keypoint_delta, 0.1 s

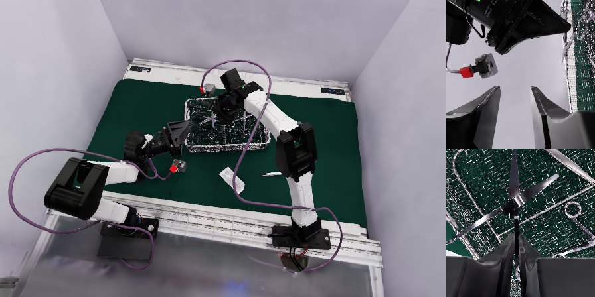R -8 807 567, -51 83 22, 45 4 89, 4. L -129 736 494, 92 0 40, 0 100 1, 33. Camera 932, 0 88 48, 100 0 0

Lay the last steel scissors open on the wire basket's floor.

R510539511503497519502496510 L496506495501507497501498499
